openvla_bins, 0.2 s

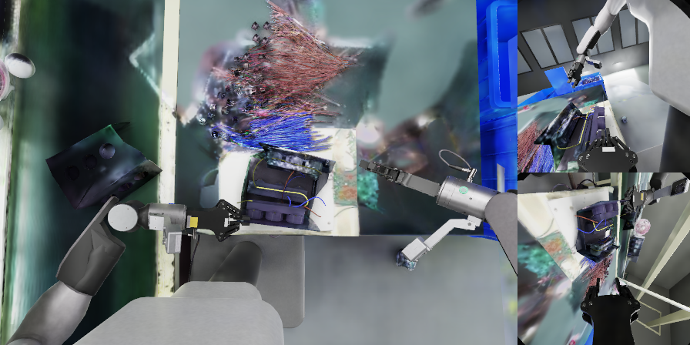R 234 -11 660, -75 -34 57, -56 -15 -82, 36. L -30 112 735, 98 8 20, -11 98 16, 3. Camera 848, -6 -6 -100

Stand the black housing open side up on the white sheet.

128 128 128 128 128 128 135 128 128 133 128 128 128 0
